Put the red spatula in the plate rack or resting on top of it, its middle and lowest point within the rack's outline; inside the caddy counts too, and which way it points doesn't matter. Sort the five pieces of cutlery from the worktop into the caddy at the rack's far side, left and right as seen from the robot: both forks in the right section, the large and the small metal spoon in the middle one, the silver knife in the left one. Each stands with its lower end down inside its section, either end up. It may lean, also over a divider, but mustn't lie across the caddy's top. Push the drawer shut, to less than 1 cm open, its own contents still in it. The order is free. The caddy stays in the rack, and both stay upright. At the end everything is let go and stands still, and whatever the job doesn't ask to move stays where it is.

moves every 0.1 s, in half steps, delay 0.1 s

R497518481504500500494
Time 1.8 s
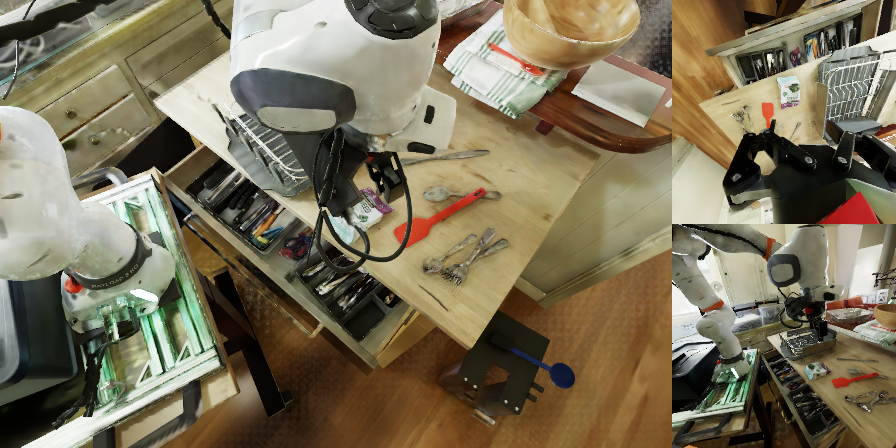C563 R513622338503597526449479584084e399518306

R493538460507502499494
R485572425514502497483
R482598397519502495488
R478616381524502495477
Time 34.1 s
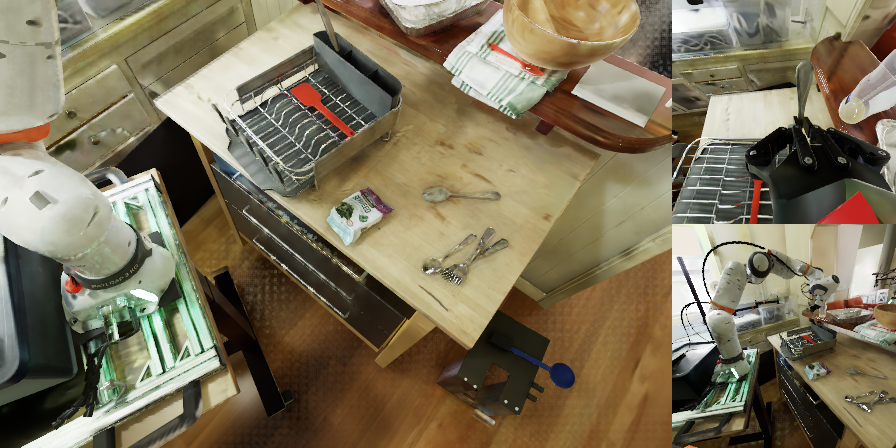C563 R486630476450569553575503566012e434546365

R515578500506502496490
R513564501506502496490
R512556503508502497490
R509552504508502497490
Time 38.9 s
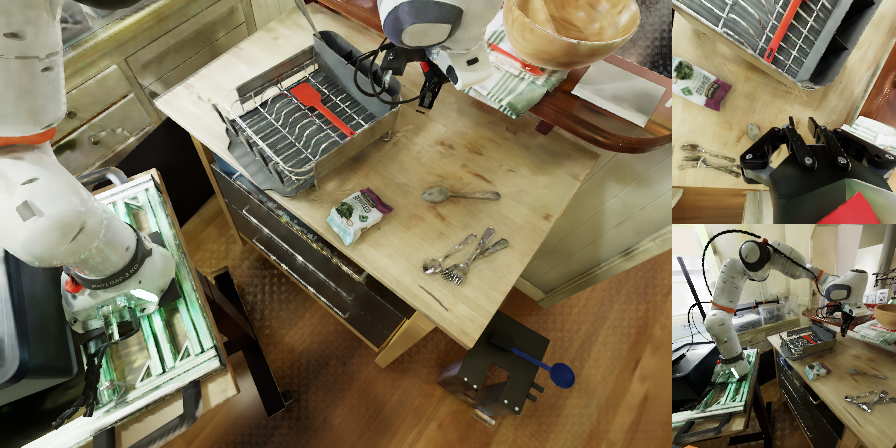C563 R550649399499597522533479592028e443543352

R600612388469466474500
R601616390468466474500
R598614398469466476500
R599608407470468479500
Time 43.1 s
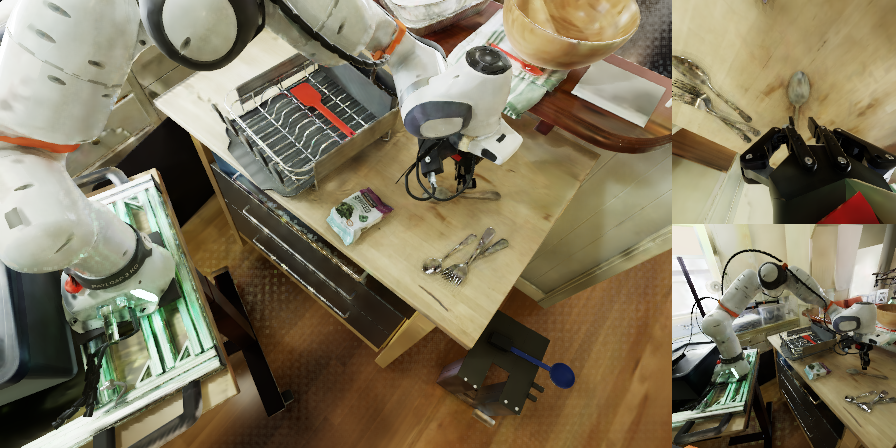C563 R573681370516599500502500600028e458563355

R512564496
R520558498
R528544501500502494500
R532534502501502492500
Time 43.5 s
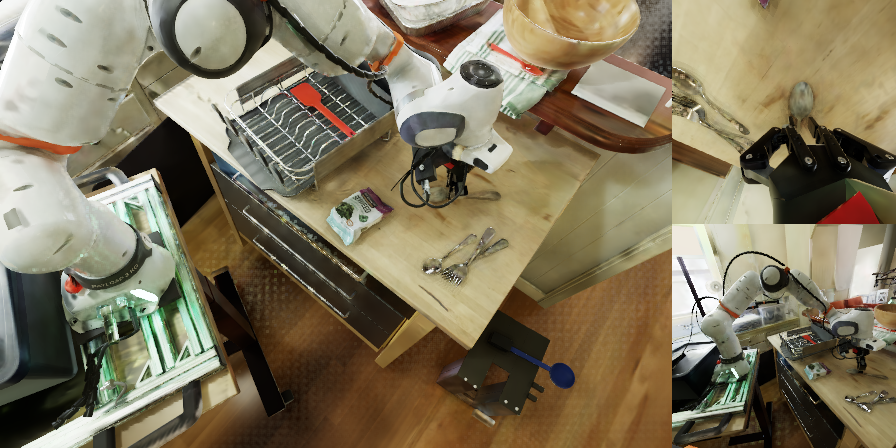C563 R570688370513599499501501600028e460565355

R533522505501502492500
R533518505503502493500
R533514505503502493500
R531514504503502493500
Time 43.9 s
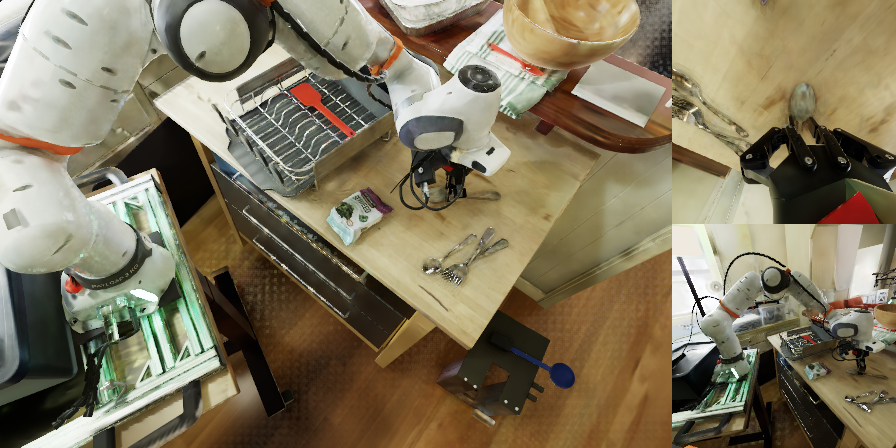C563 R570690370513599499501501600028e460567355

R531516504501502492500
R530516506501502492500
R526516506502502494471
R518514503502500496471
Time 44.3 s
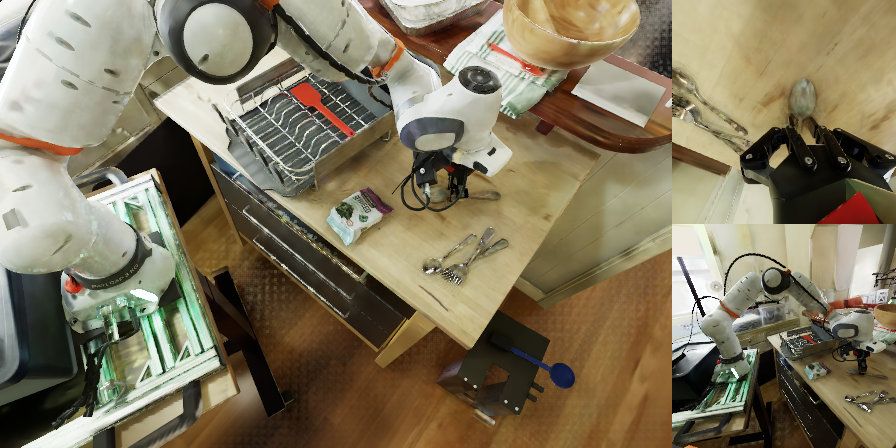C563 R572691370515599499501500600027e461568355

R513508501501500498474
R506500500501500498483
R500498500500500500489
R496498500500500500489
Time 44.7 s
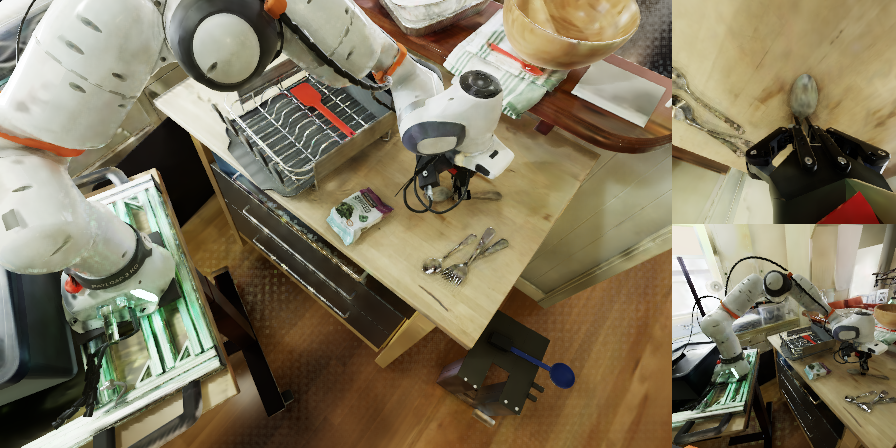C563 R575692370517599500502500600011e462570355

R496498500500500500489
R496498500
R496498500
R496498500
R496498500
R496498500
R496498500
R496498500
R496498500
R496498500
R496498498
R496498498
R494498498
R494498498
R494498498
R494498498
R497498497
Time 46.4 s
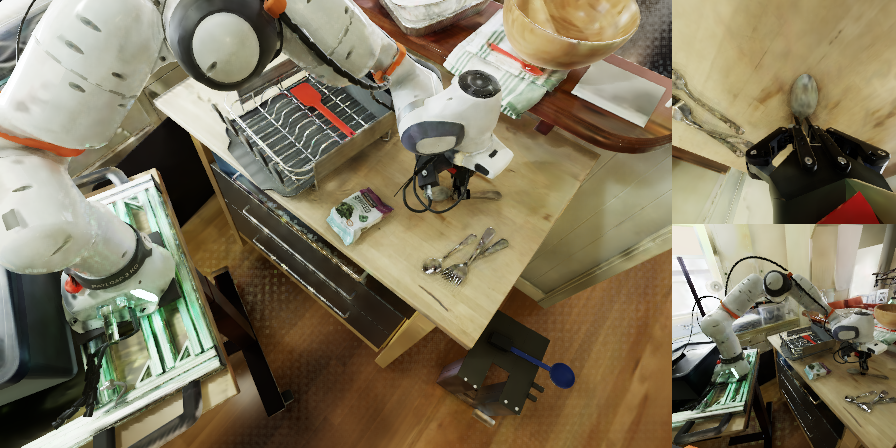C563 R575692370517599500502500600011e462570355

hold
hold
hold
hold
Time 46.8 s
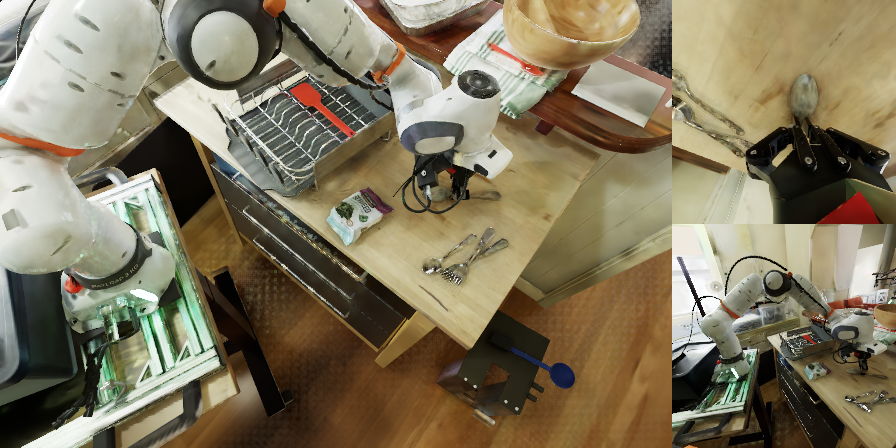C563 R574692370517599500502500600011e461569355

hold
R502472501502502501490
R502446501504504502490
R494400508508512506490
R482364517515518511490
R456352545524530516490
R433352570530538521490
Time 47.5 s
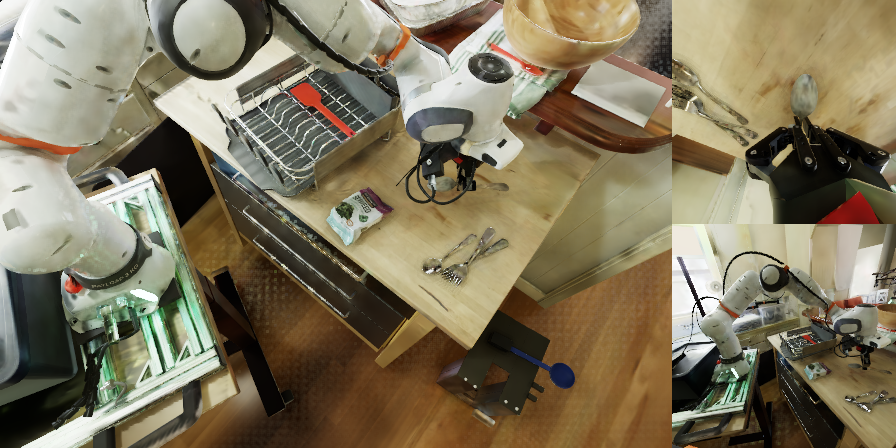C563 R575680372516599504506495600011e459563353

R411368591532544526490
R400384602534546529490
R397394605535546531490
R398400605536548534490
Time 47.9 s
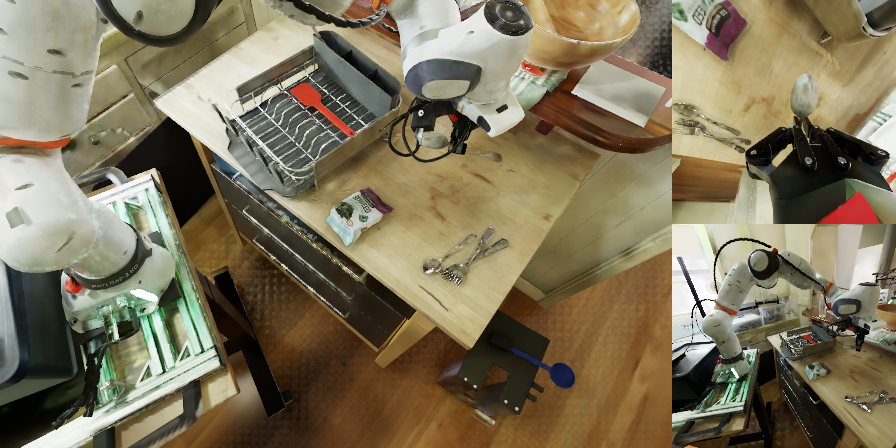C563 R564660386508598519526480594011e451550351

R398402605536548539490
R400402608535548542490
R399402610535546547490
R401404611536544549490
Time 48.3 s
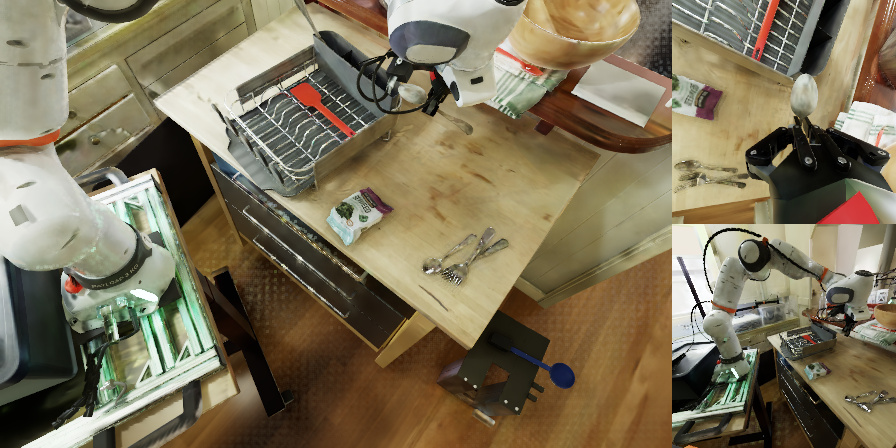C563 R550646403496593537550470581011e444542348

R400410612535542551490
R400416612533540552490
R398430616529536551490
R397440620524532547490
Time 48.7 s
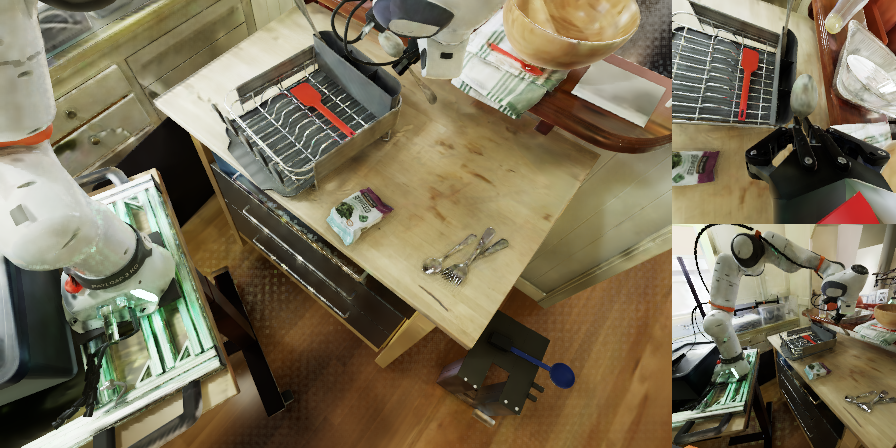C563 R535633421484581556571470563011e440537346

R395454624519526543490
R392466626515520538490
R399476621512518533490
R407482615508516529490
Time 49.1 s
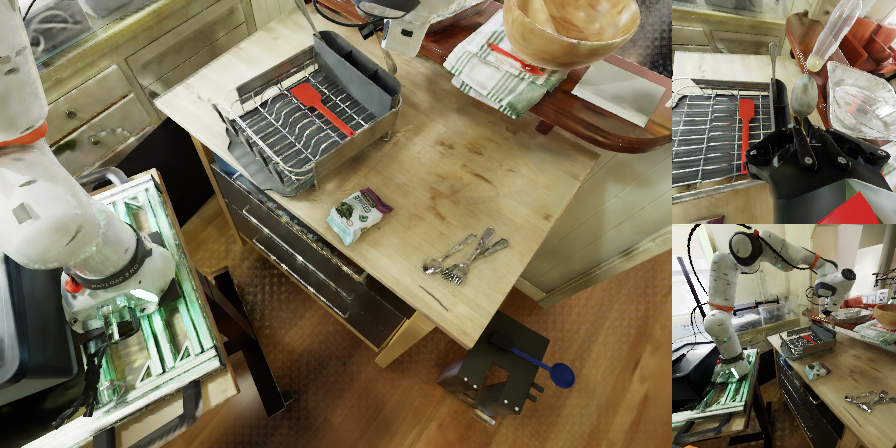C563 R518626441475570567582479553011e435534346

R435488590504514521490
R456492566502514516490
R485492537500512511490
R503494514499512508490
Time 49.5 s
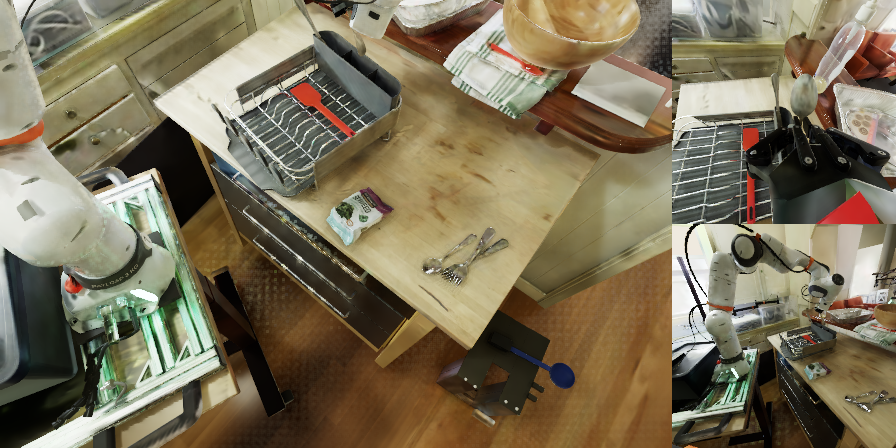C563 R505625455470564571585485550011e432534349

R514494503498510506490
R517494501498510504490
R517494501498508504490
R517494501498508504490
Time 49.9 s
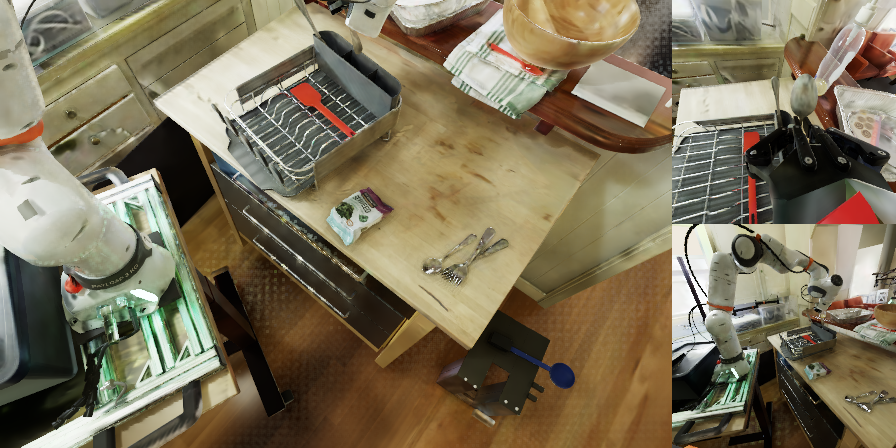C563 R504625456470564571586486549011e432534349

R515496500499506502490
R511496500
R507498503
R502498505
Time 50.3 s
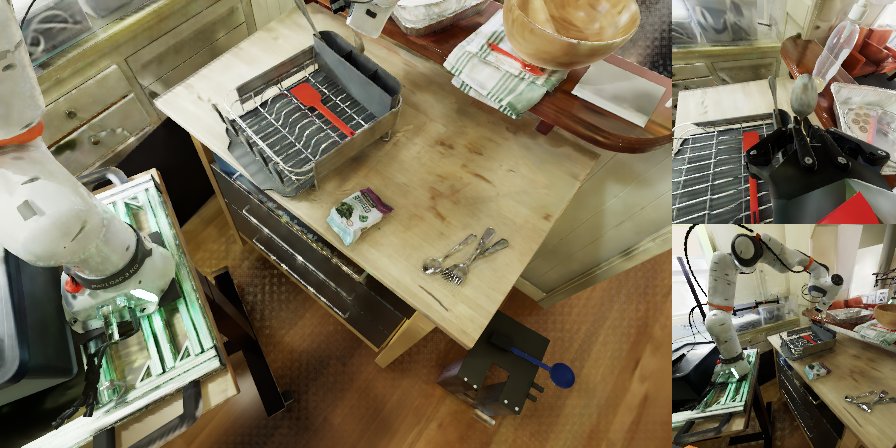C563 R506624456472564572588487546011e432534348

R502500505
R502500505
R503500503
hold
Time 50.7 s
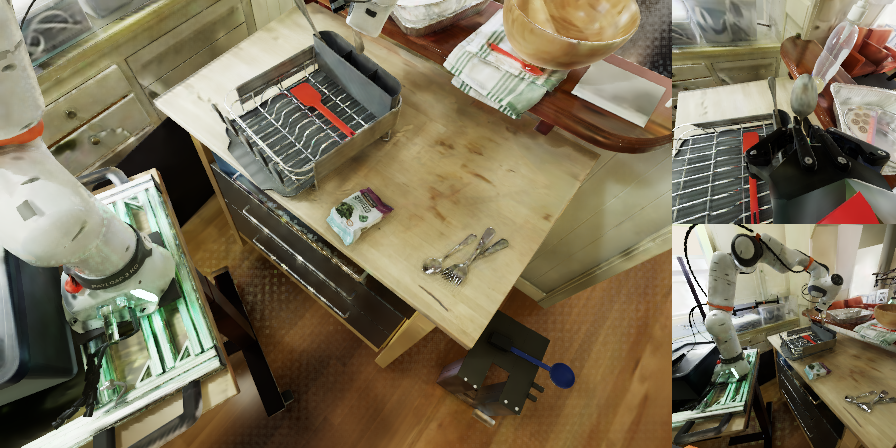C563 R505624456472564572588487546011e432534348

hold
hold
hold
hold
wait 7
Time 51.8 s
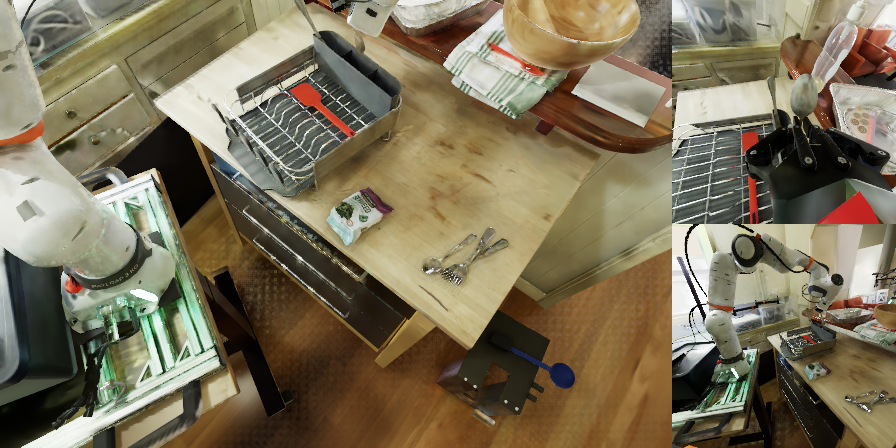C563 R506624456472564572588487546011e433534349

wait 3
R502524496
R503548493
R507576488
R510596487
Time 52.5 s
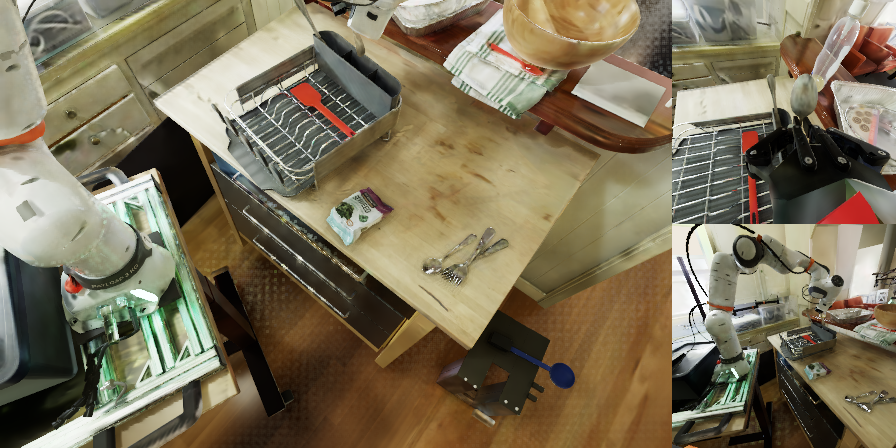C563 R506627456472564572588488546011e434535350

R511598485
R510592487
R509576489
R507560492
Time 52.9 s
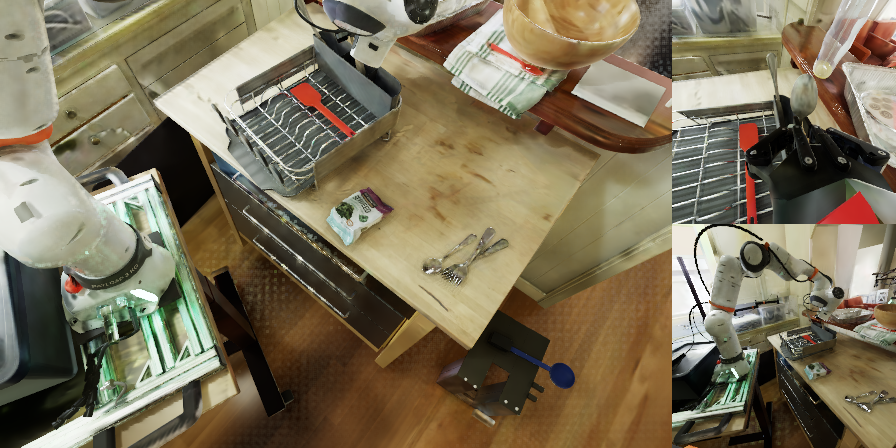C563 R508641454471564571588489546011e438540353

R507548494
R507540494
R507526499502500496518
R506514500502500496518
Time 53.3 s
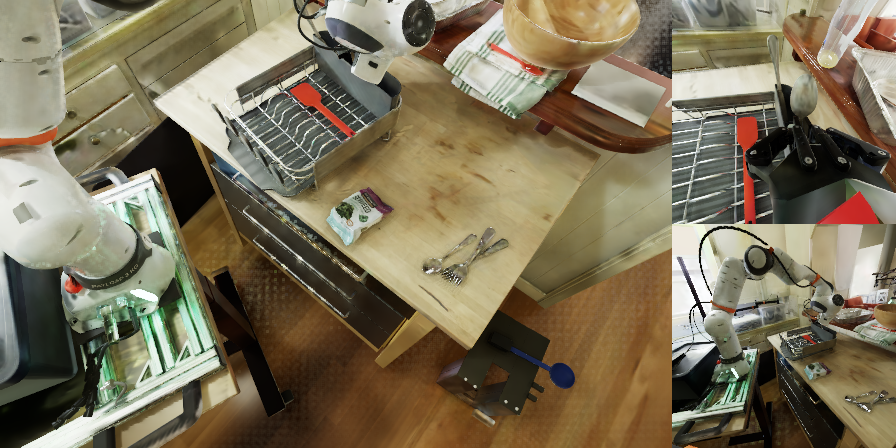C563 R508649452471564571588489546011e440542354

R506504502502500496518
R503500503502500496510
hold
hold
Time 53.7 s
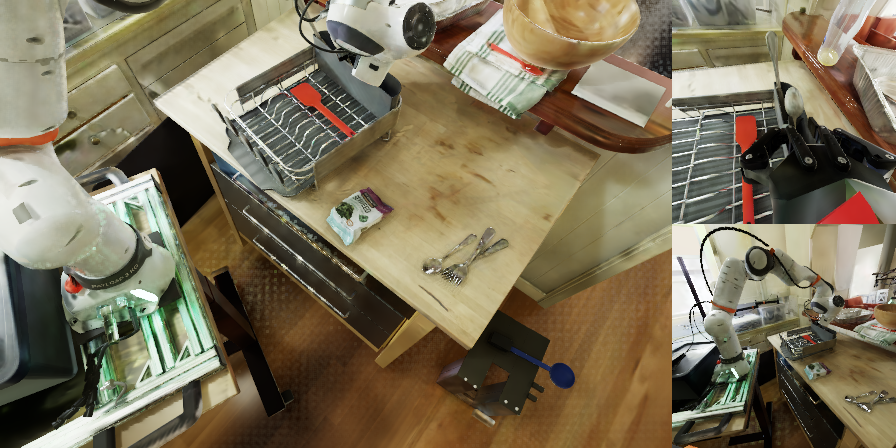C563 R509650452471564571588489546029e441543355

hold
hold
R499502497
R497502497
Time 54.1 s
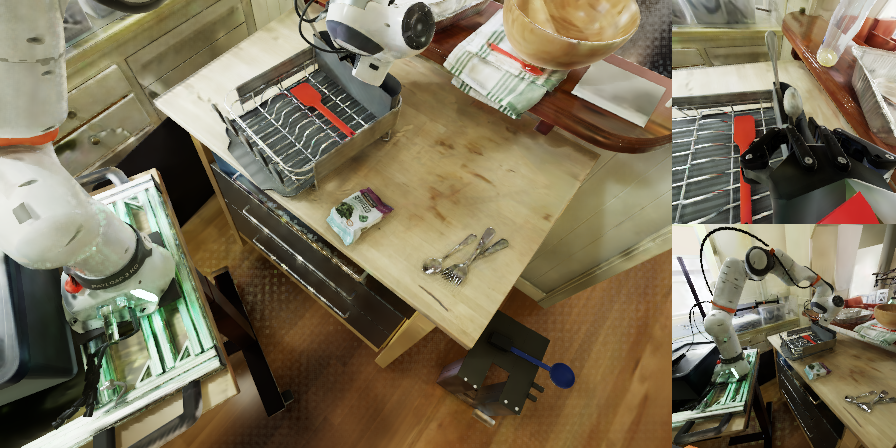C563 R509650453472564572588488546029e441543355

R497502497
R497502497
R497500497
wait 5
R504472484500498496500
R510448470499498493500
R525416433496490483500
R535394398492482473500
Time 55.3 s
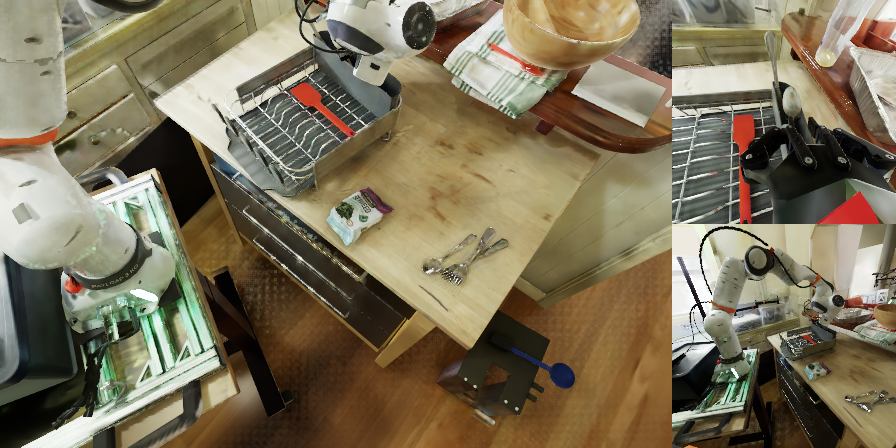C563 R510648452473564572588486546029e440542353

R545420359487468458500
R546454335482456449500
R544492324478446443500
R544516324475442440500
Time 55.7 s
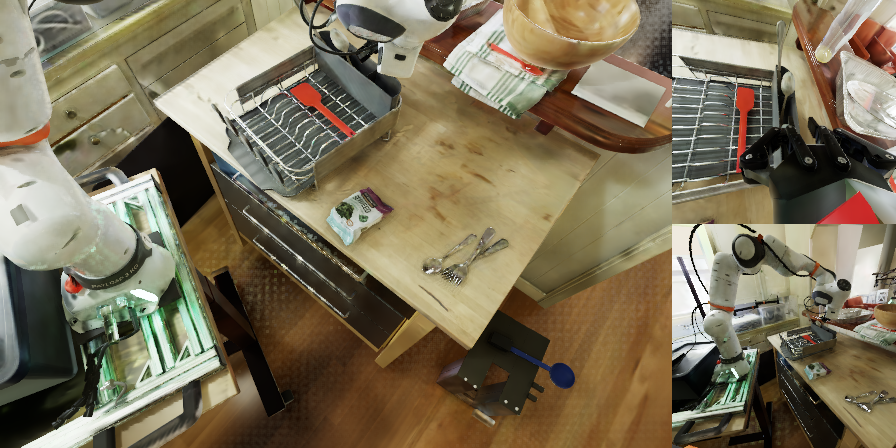C563 R521638433480574564575469558029e437535346

R548528325476440438500
R554532327475440436500
R557536329475440440500
R557540329474440446500
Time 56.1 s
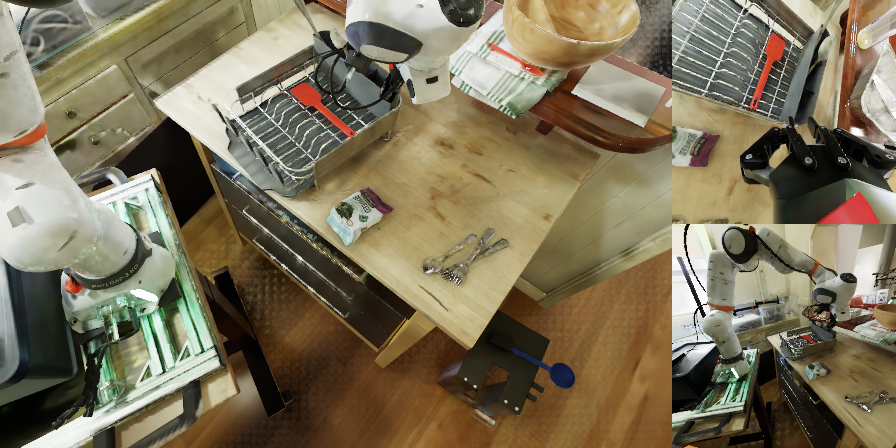C563 R530642408489586551543458580029e436532340

R558546332473442454500
R560554332472442458500
R562562337471444464500
R566572339470444468500
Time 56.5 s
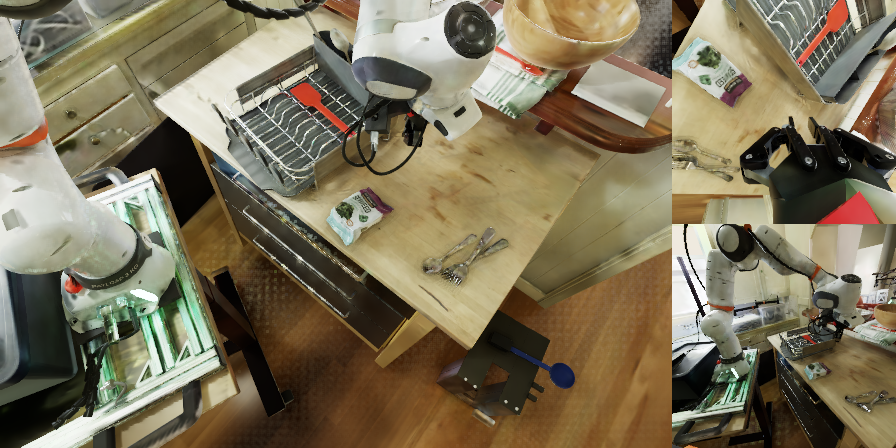C563 R539649383499592539508462592029e438532337

R570580341468444472500
R573584342468444472500
R577584344468444474500
R582582343468444474500
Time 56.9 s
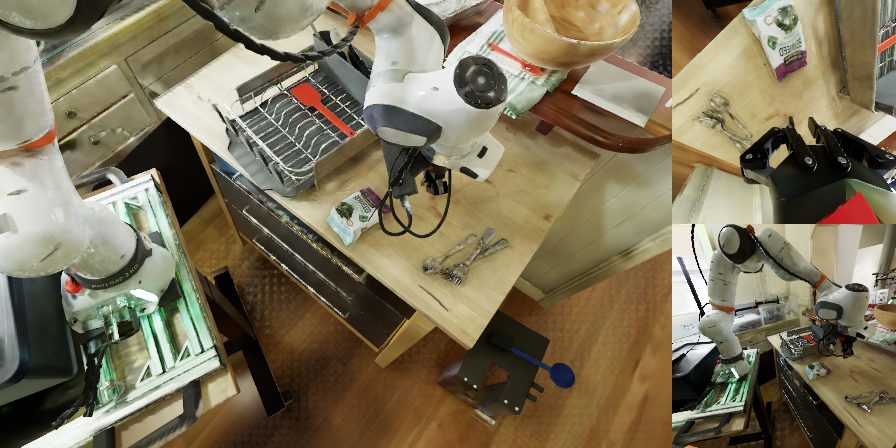C563 R548661359505596527478475594029e444535335

R582582352469446476500
R583584361470448477500
R571576395475458483500
R559570425479466489500
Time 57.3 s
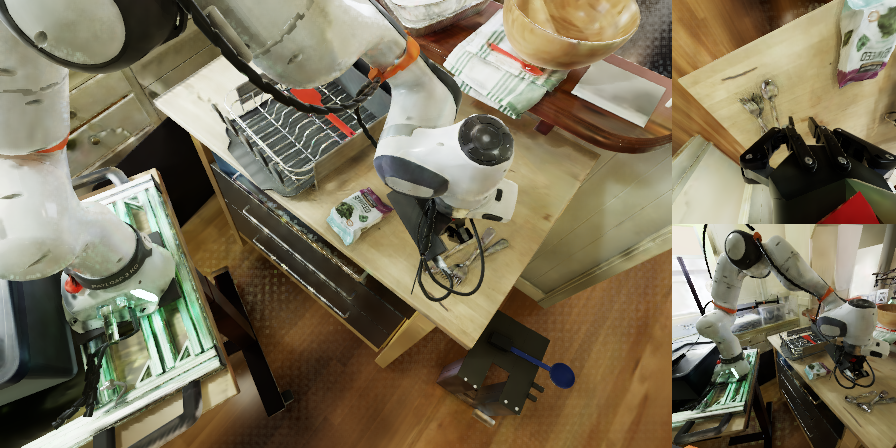C563 R556673336511598516454491588029e452542333

R546546463485478494500
R536524487491484496500
R529506499494490498500
R525498502496492498500
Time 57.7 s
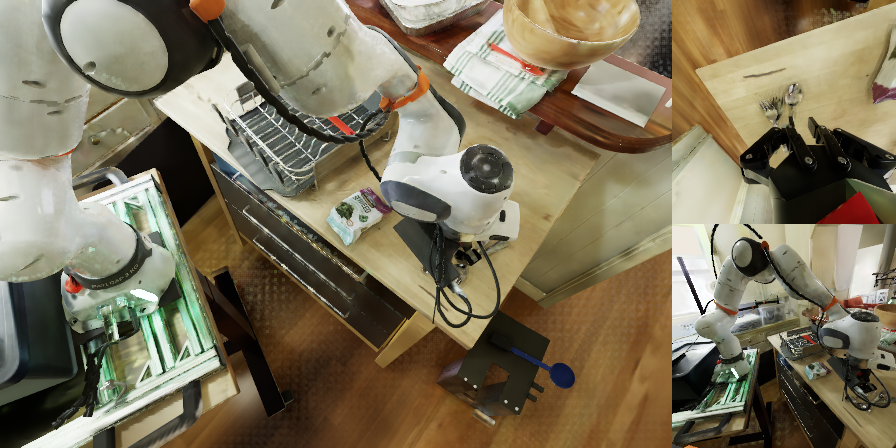C563 R560680329513599511445498584029e457547332

R522496498496494498500
R519498497496496498500
R514500497
R510504497
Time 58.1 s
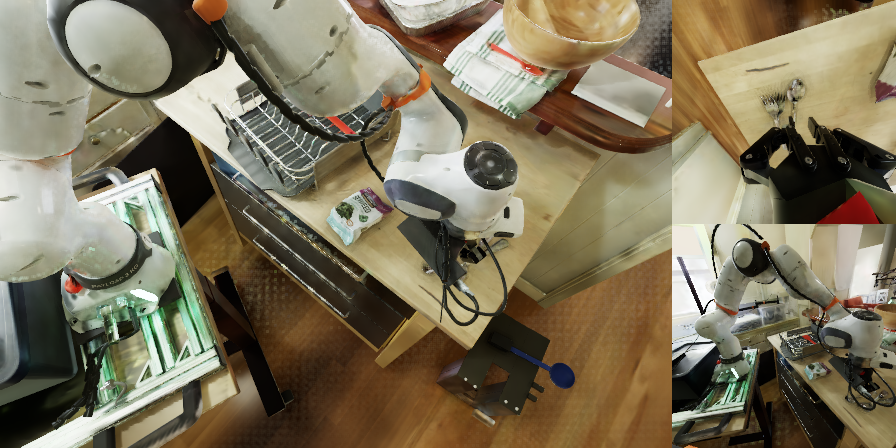C563 R562679329514598510443499582029e458547332

R504504500
hold
hold
hold
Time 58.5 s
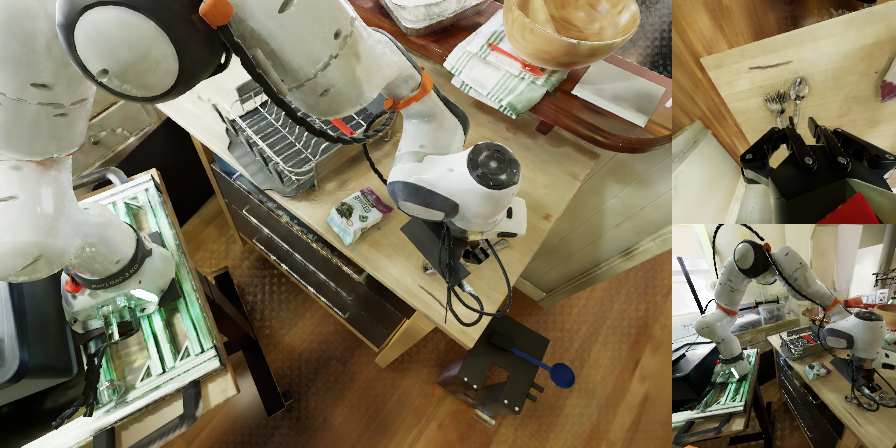C563 R563680329514599510442500582029e459548332

R497498501
R497498501
R496498500
R496498500
R496498500
R496498500
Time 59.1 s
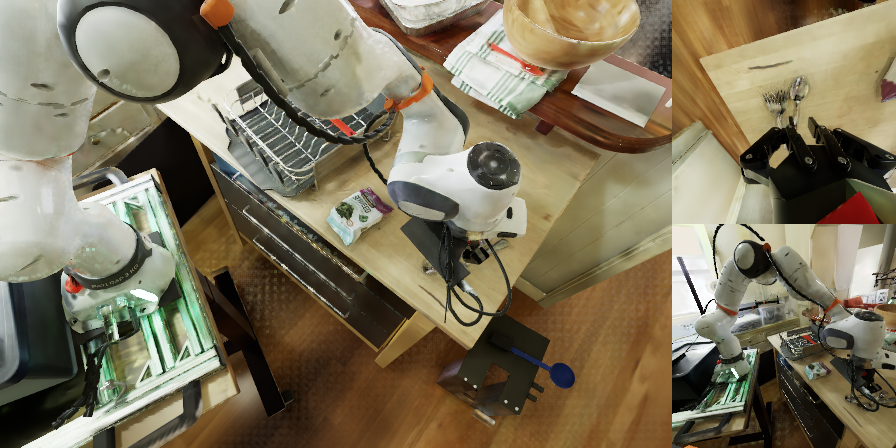C563 R563680329514599510443500582029e459549333

R496498500
R496498500
R496498500
R497498501
R497498501
R497496501
hold
R498514504
R497532507500504500500
R497550507
R498564504
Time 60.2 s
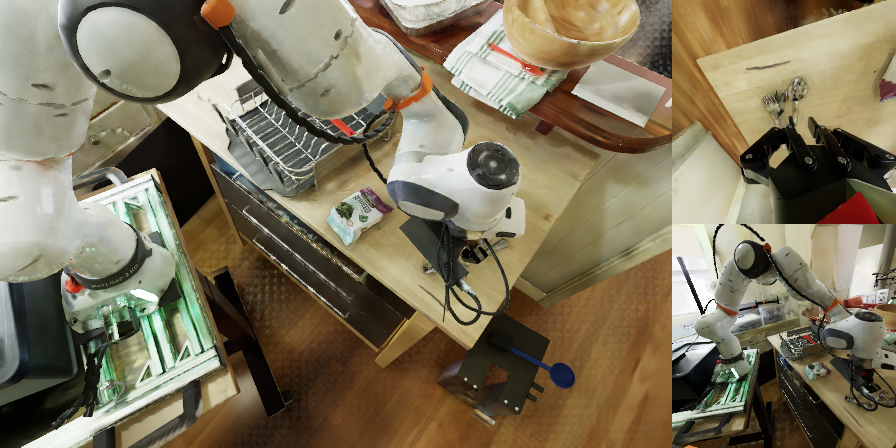C563 R562681330513599510443499582029e459549333

R505564498
R512558496498504495500
R517544496499504493500
R522532498501502492500
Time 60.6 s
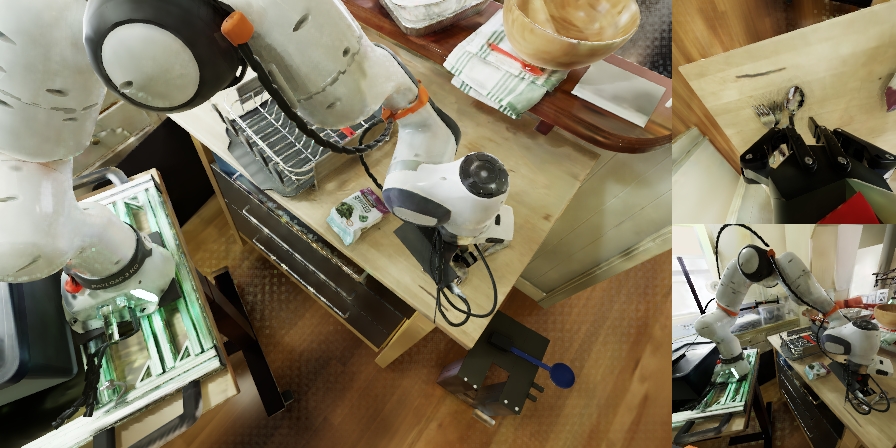C563 R560688330511599509444498583029e461552333

R523522501501502492500
R524516499501502492500
R522512498501502492500
R522512500501502492500
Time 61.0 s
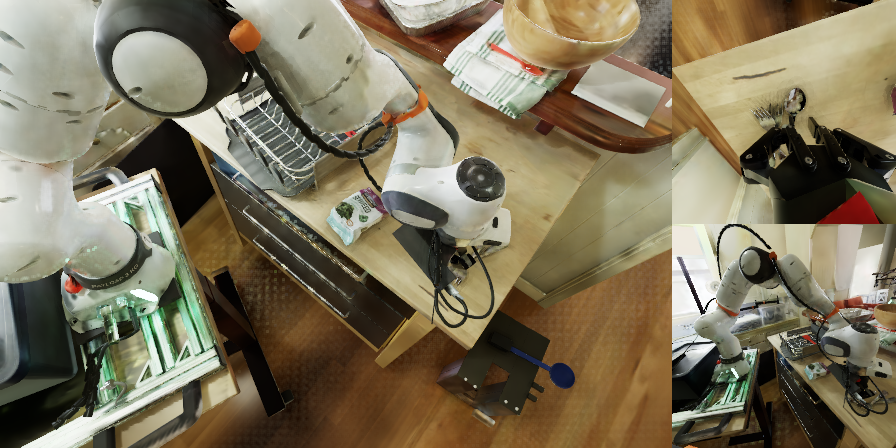C563 R560690330511599509444498583029e462553333

R520514499500500494500
R516514498
R512512498500498496471
R507506499499498497471
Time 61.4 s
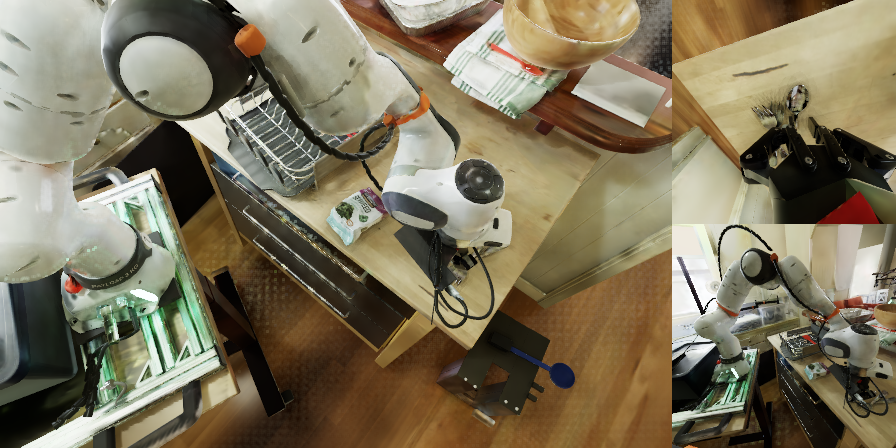C563 R562691330513599510445499584028e463554333

R503502499501498498473
R500498500500498500482
R497498501500500500491
R497498501500500500492
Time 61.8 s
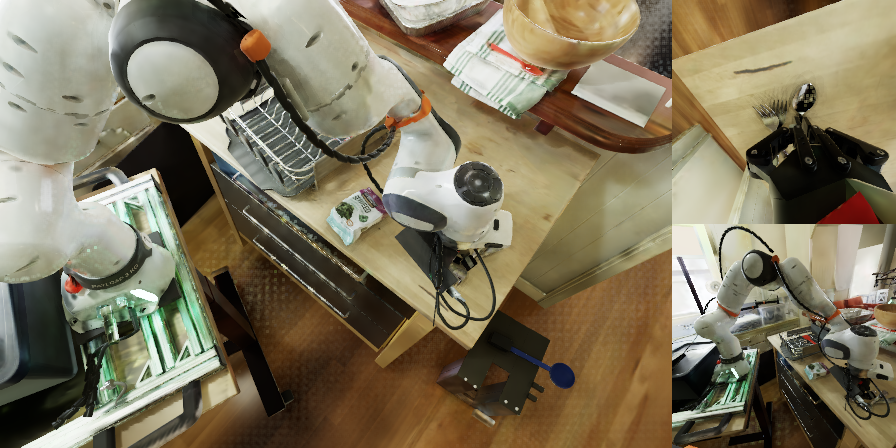C563 R563692330514598510445500583008e463555333

R497498501500500500492
hold
hold
hold
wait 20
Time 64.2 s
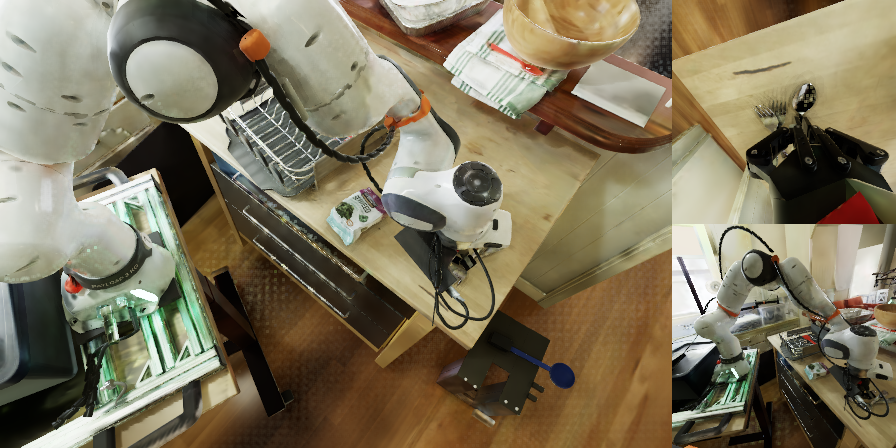C563 R562692330514599510445500583008e463555333

hold
R500470500501504503492
R500444500503506503492
R493398512510516508492
R481364525515526517492
R460358561520538525492
